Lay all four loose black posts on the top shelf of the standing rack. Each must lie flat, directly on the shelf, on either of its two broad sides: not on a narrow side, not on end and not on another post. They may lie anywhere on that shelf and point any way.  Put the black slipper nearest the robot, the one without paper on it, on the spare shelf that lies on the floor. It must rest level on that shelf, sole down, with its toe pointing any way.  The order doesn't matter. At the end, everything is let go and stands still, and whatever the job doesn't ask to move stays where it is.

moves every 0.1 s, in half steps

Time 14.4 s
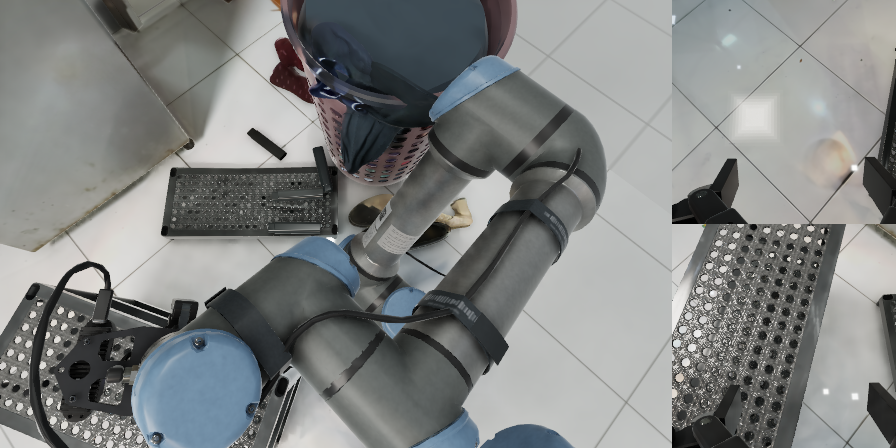C572 R439630244452588502504500600087 L438630129452588500502501600088

R503500514500500498500
R506502528500500496500
R516504567499500490500
R524506594501498486500
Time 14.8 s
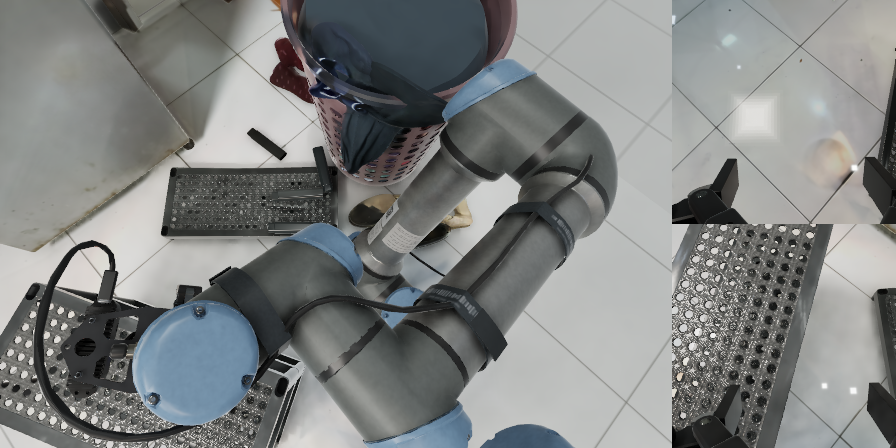C572 R441631252456590502504500600087 L438630129452588500502501600088

R534512630500498480500
R536518639500498478500
R537526647498500478500
R537532645500498478500
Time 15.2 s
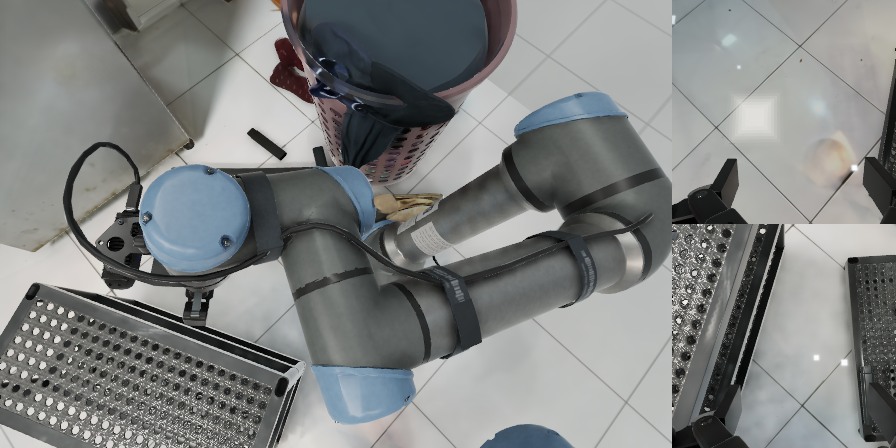C572 R448635277469595501503500600087 L438630129452588500502501600088

R535542643500498478500
R535548642500498478500
R534560638498500480500
R534566636498498480500
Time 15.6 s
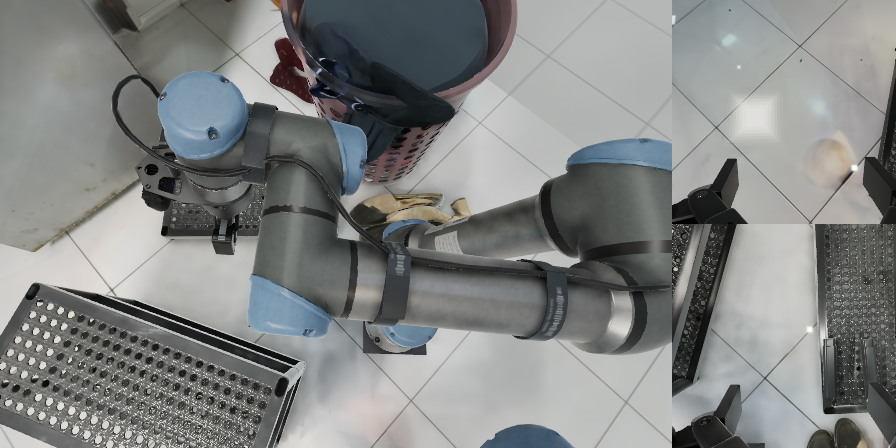C572 R454645303482598501502500600087 L438630129452588500502501600088

R531580628500498482500
R531590622500498482500
R528602612501500484500
R528610608499500484500
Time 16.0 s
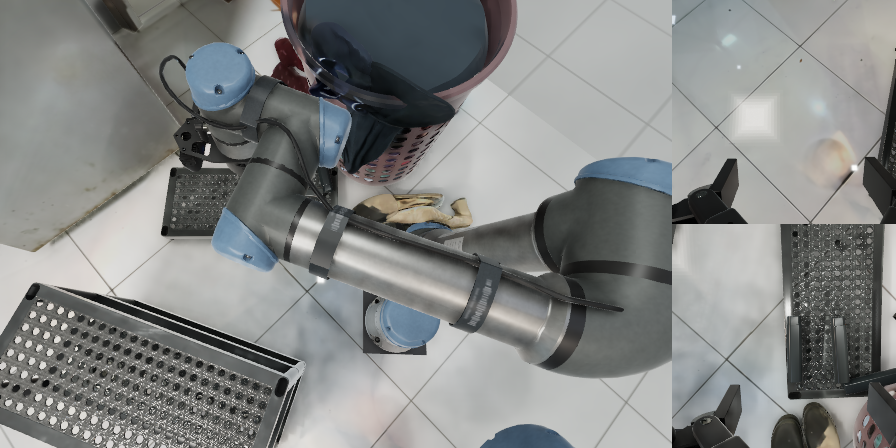C572 R460661325493600500502500600087 L438630129452588500502501600088

R522608588499498486500
R518604573499498488500
R512576547499500492500
R509552531
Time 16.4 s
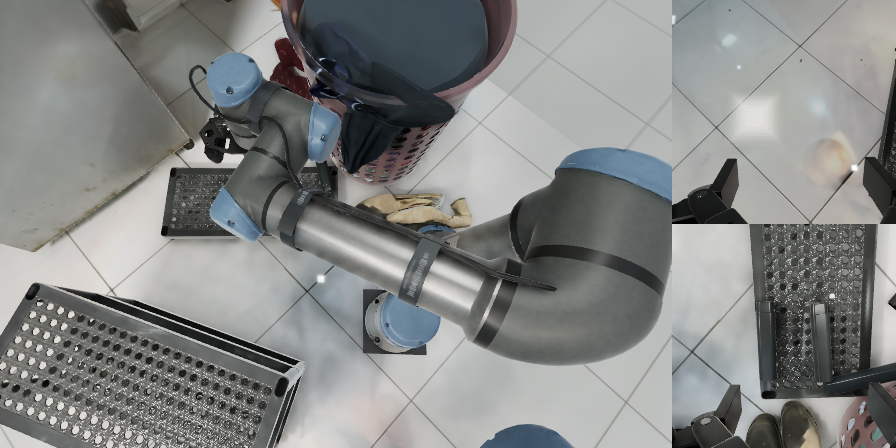C572 R463677336500600500501500600087 L438630129452588500502501600088

R503522512
R501510506
hold
hold
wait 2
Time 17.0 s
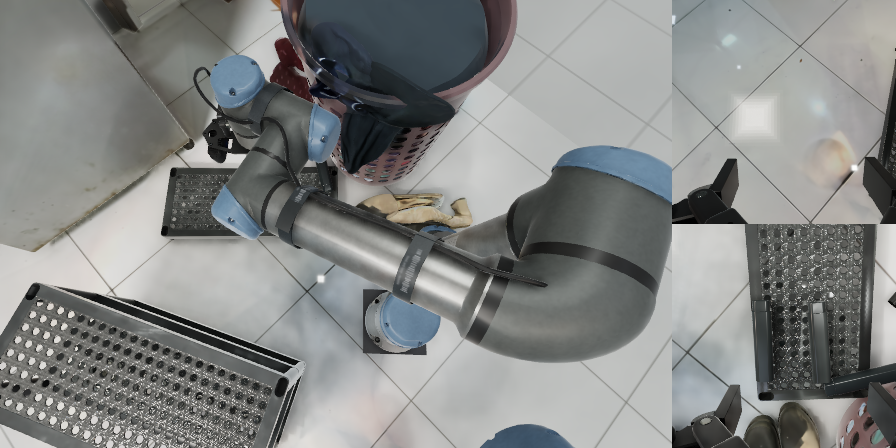C572 R463680338500600499501501600087 L438630129452588500502501600088

R503510494502500498472
R507520487502500498472
R513552469499500494473
R518572456499500494489
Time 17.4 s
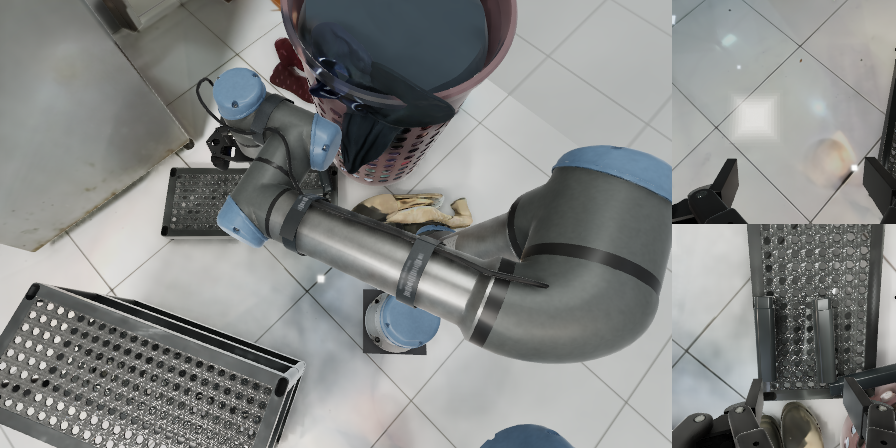C572 R465686335502600500501500600059 L438630129452588500502501600088

R525606446499502490500
R527620443501502492500
R522622454499502492500
R517610462499500494500
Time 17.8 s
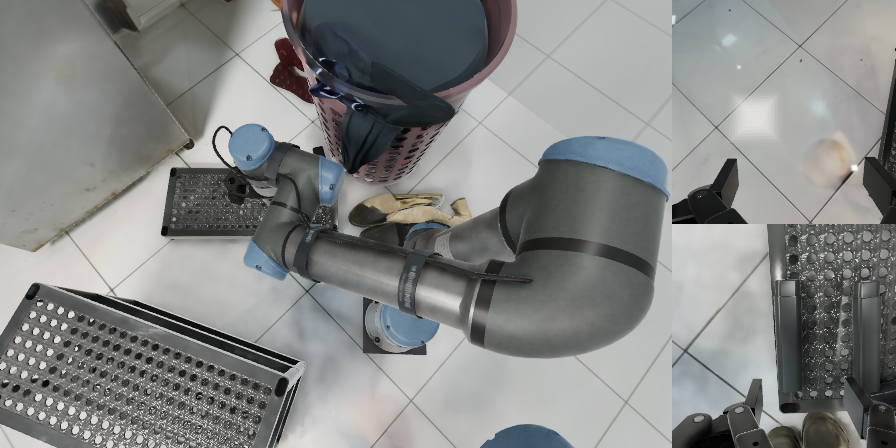C572 R469706325507600500502500600060 L438630129452588500502501600088

R510578479
R507552487
R502522496
R502510498
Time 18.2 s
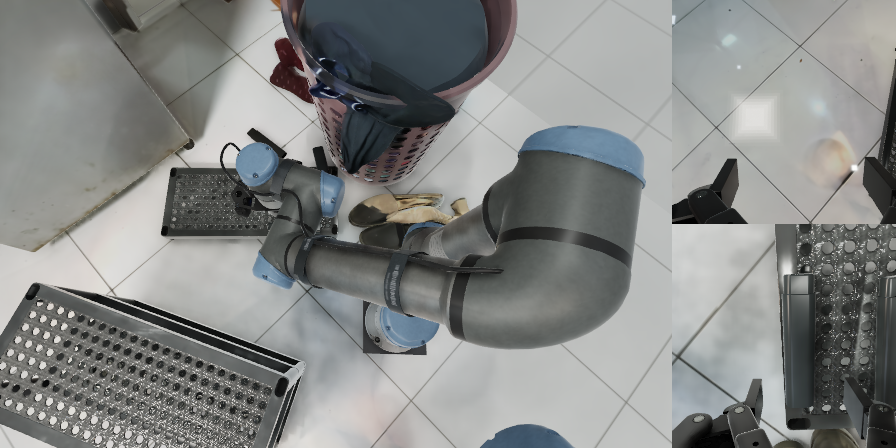C572 R470715323508600500502500600060 L438630129452588500502501600088

hold
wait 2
R500514500
R498526502
R496558504
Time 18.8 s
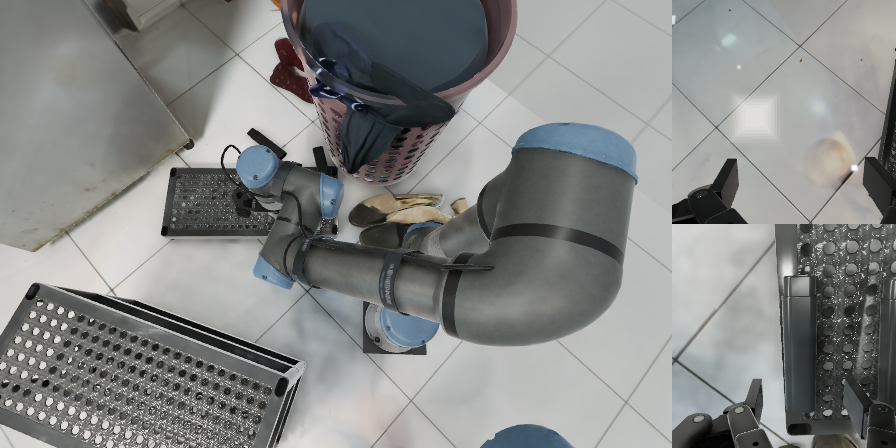C572 R470718324508600500502500600060 L438630129452588500502501600088

R495582507500500498500
R496588504
R496574504
R498550502
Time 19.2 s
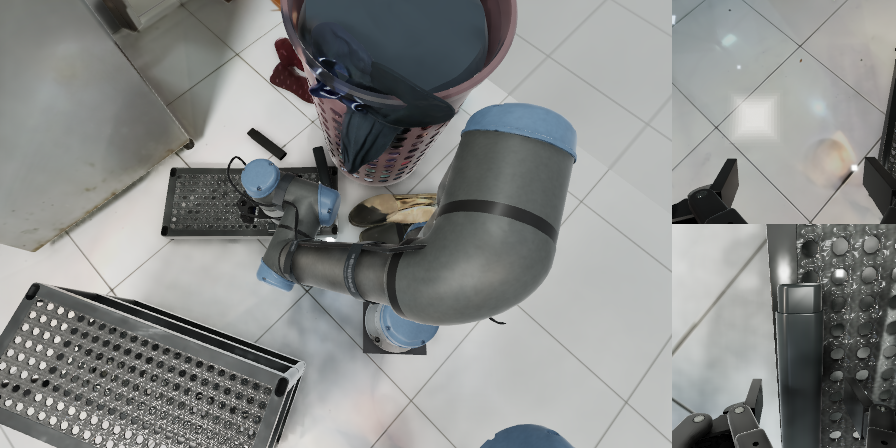C572 R469732324509600499502500600060 L438630129452588500502501600088

R498538502
R500518500500498500460
R500508500500498500460
R500498500500500500461
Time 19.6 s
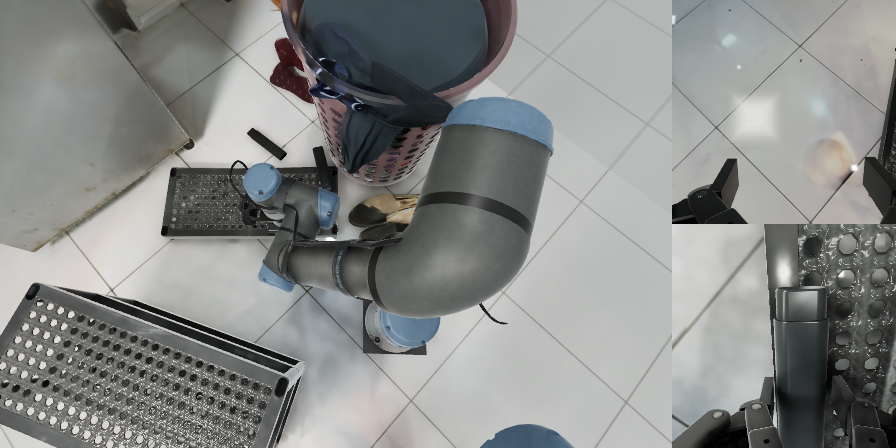C572 R469736325509600499502500600039 L438630129452588500502501600088

R500498500500500500477
R500498500500500500485
R498500500500500500485
R498500500500500500485
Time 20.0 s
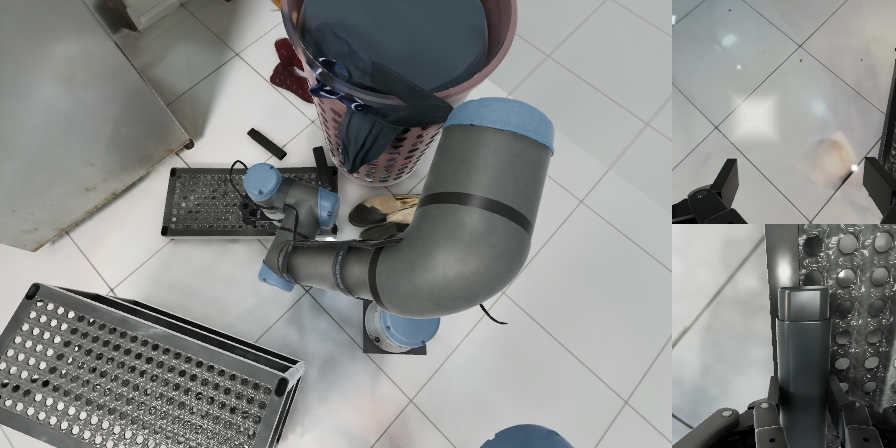C572 R469736325509600499502500600034 L438630129452588500502501600088

R498486500
R500474498
R497438492
R497414484502502500490
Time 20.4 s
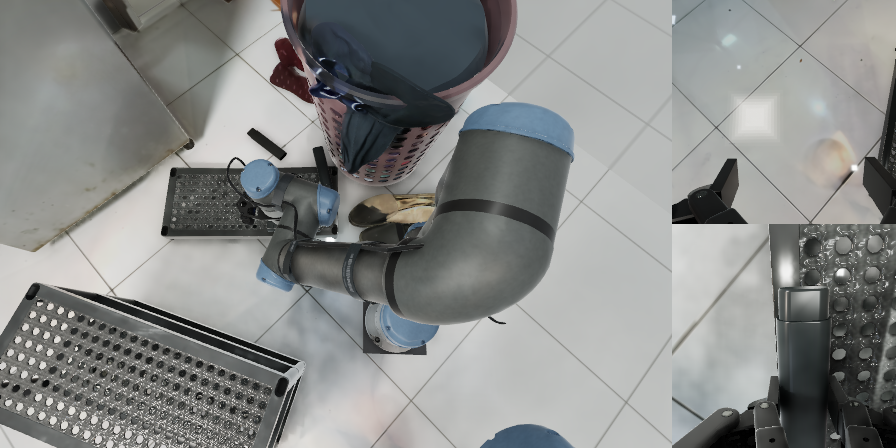C572 R469729324510600499502500600034 L438630129452588500502501600088

R489382467502504500490
R486372453502506498490
R483366439502506498490
R482370431502508500490
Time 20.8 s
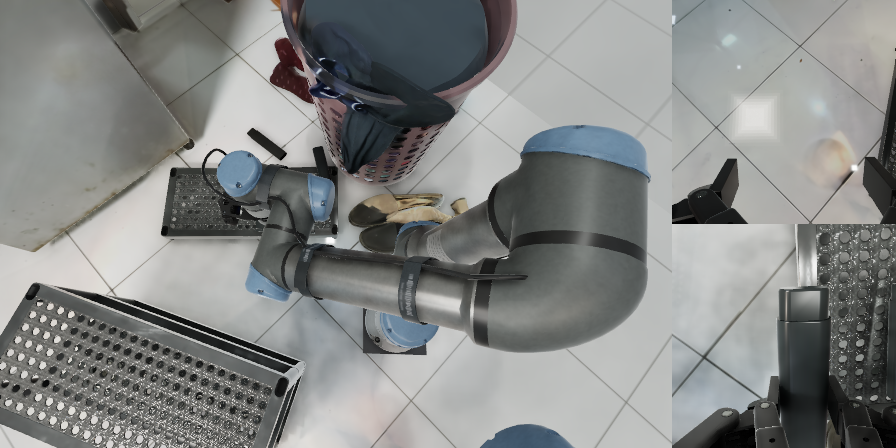C572 R466706315511599500505499600034 L438630129452588500502501600088

R481376421500508500490
R481378417500510500490
R482382413500510500490
R482382413500510502490
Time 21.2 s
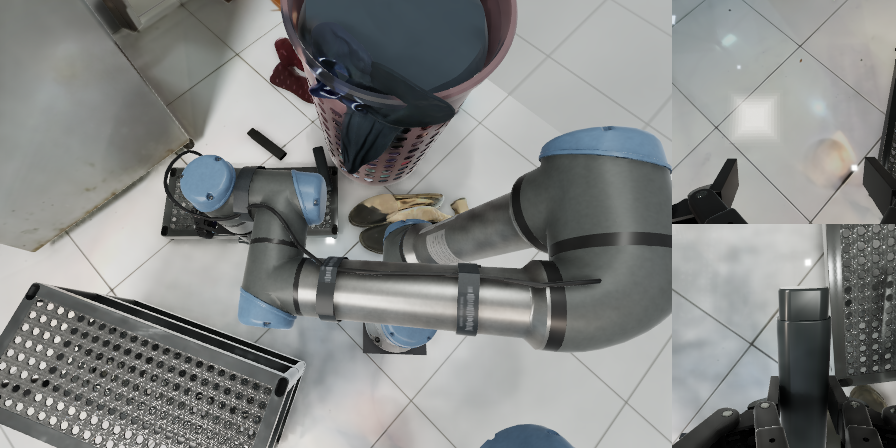C572 R463684300511599500511499599034 L438630129452588500502501600088

R482384409500510502490
R482384409500510500490
R484386405500510500490
R484388405498510502490
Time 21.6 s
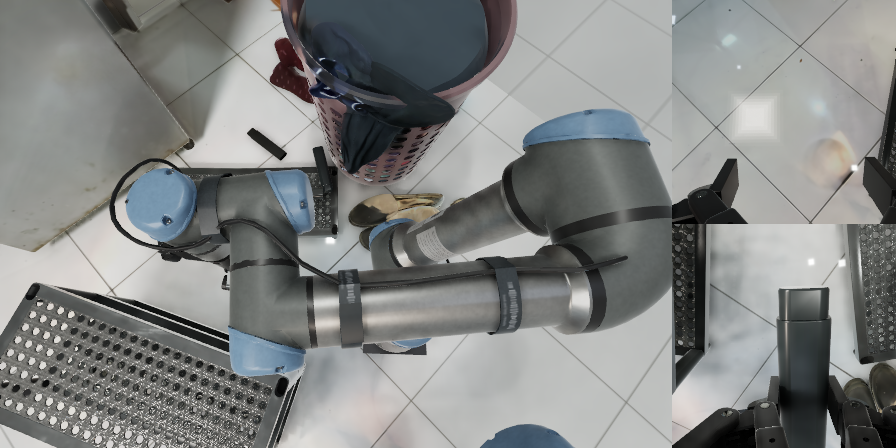C572 R460663283510599500517499598034 L438630129452588500502501600088

R481396397498510502490
R481400393498510502490
R478412384500510500490
R477422380500512500490
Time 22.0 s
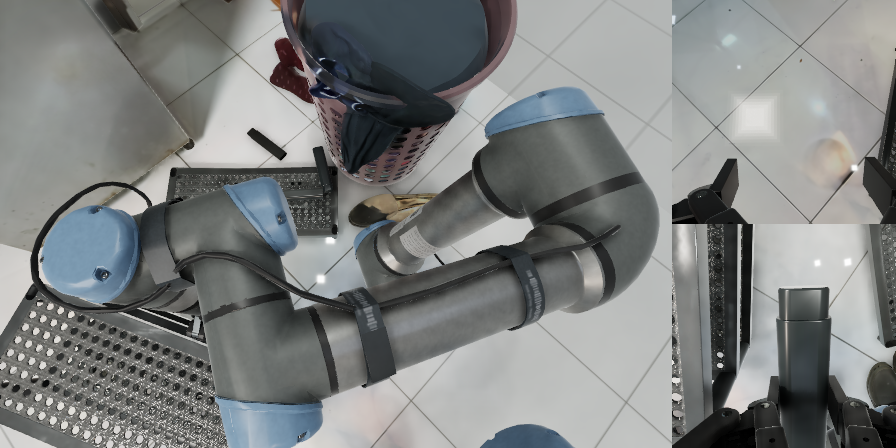C572 R456645264509600498524500597034 L438630129452588500502501600088

R474448368500512500490
R474466362498510500490
R474502366500508500490
R475522376500508500490
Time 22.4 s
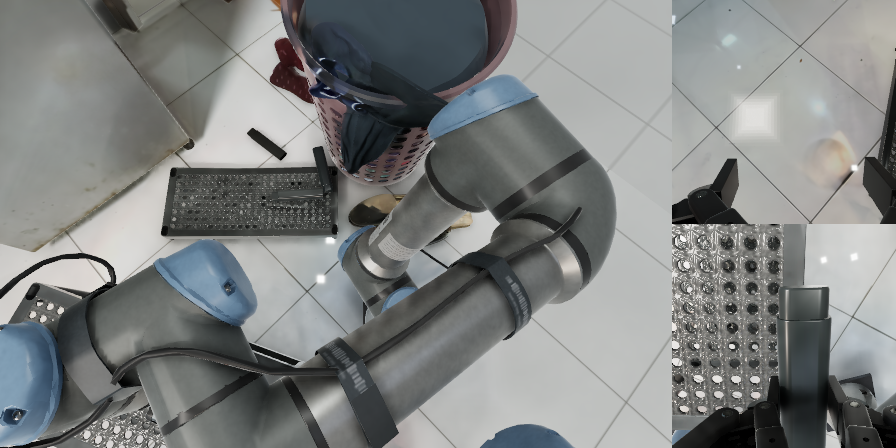C572 R451640239508600497530500595034 L438630129452588500502501600088

R482556407
R486570431
R493572464
R496562478500502498490
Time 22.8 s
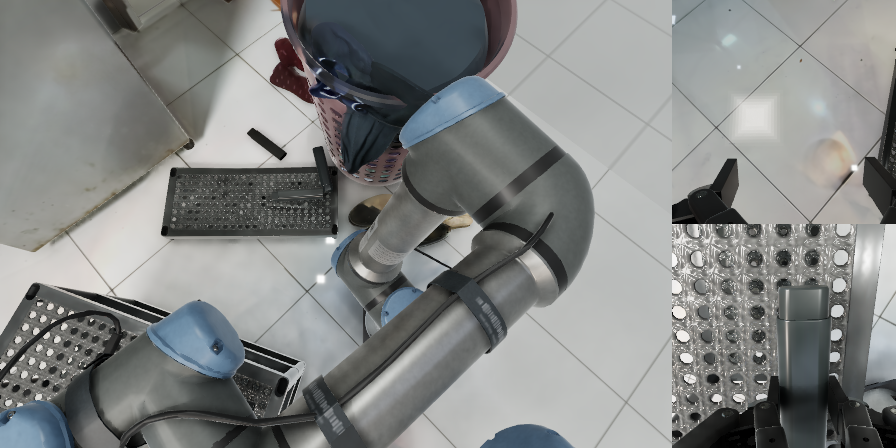C572 R449651228508600497532500595034 L438630129452588500502501600088

R499544494
R502532496
R502516498
R502508500
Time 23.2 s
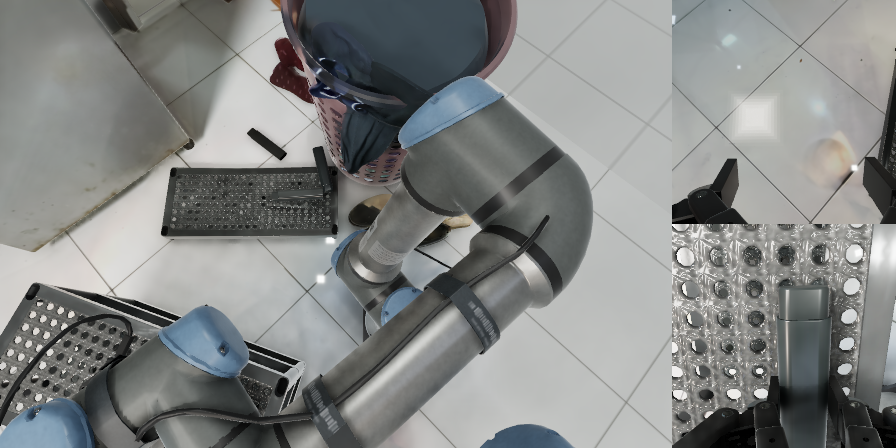C572 R449657227509600497532500595034 L438630129452588500502501600088

hold
hold
hold
R500500500500500500524
R500500500500500500524
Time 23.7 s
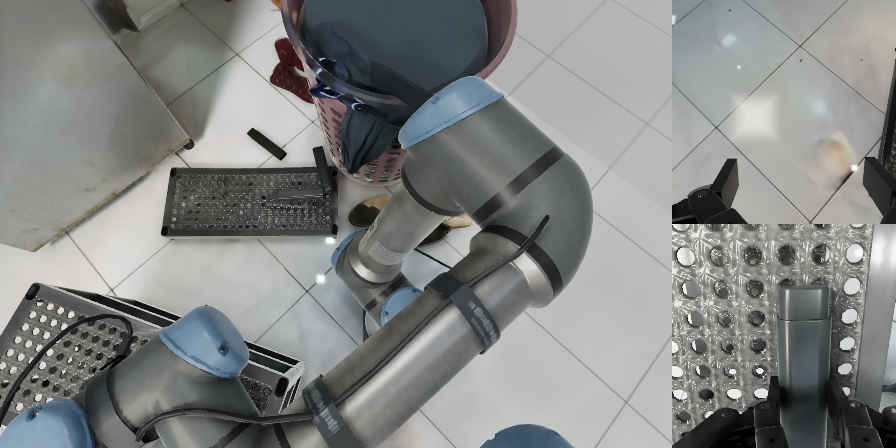C572 R449657227509600497532500595038 L438630129452588500502501600088

R500500500500500500524
R500500500500500500515
hold
hold
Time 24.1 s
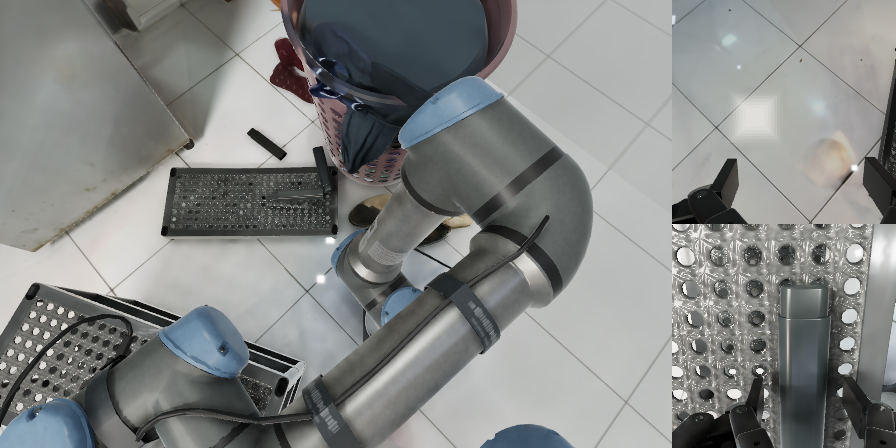C572 R449657227509600497532500595058 L438630129452588500502501600088

hold
R500486500
R500472502
R501440514
R504420528500498500500
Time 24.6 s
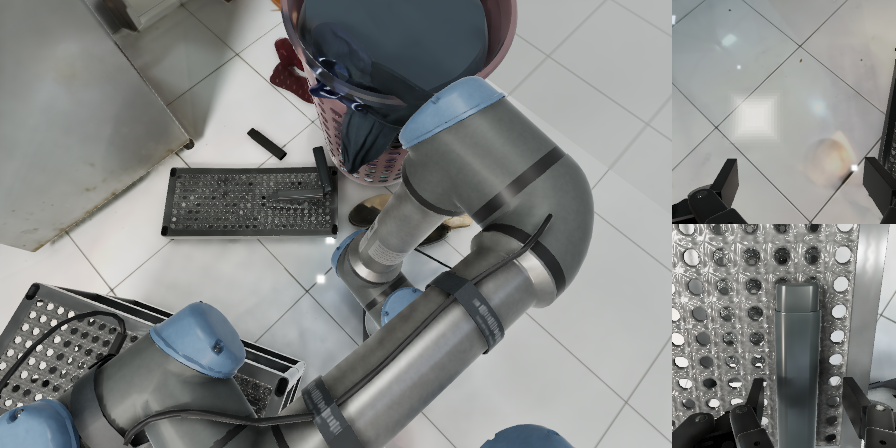C572 R449650229509600497532499595058 L438630129452588500502501600088

R509418557500496498500
R513432581500494498500
R518464615500492496500
R522484635500490496500
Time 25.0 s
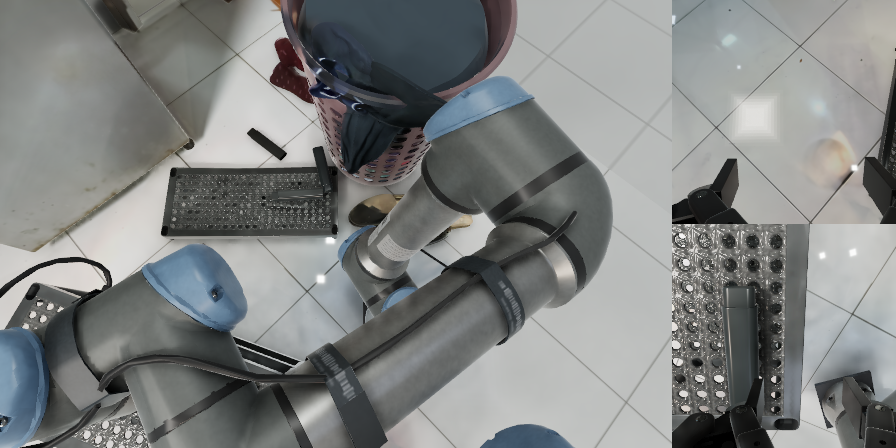C572 R452640245511599498528499596058 L438630129452588500502501600088

R523516647500488496500
R525532646500488496500
R525552642499488494500
R522558639499488494500
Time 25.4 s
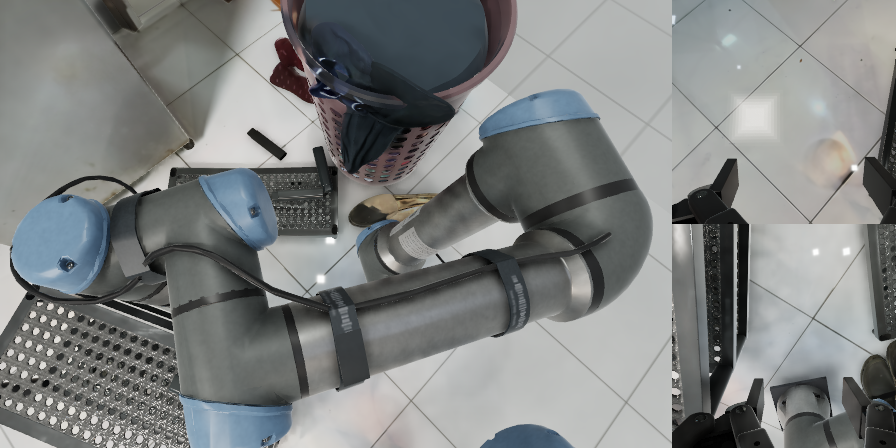C572 R456646271514599498521499598058 L438630129452588500502501600088

R522568635499488494500
R520572633499488494500
R522580631499488494500
R519584629499488494500
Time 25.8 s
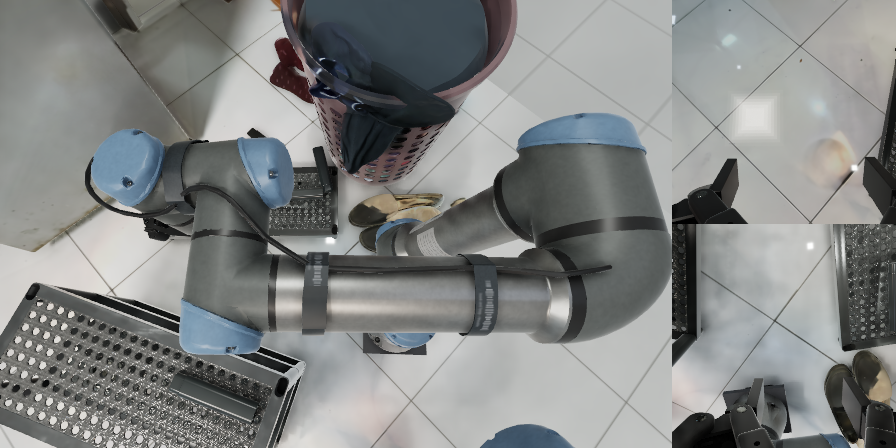C572 R460657292518598499514499599058 L438630129452588500502501600088

R521590623499488494500
R519592621499488494500
R520598617499488494500
R520602613500490496500
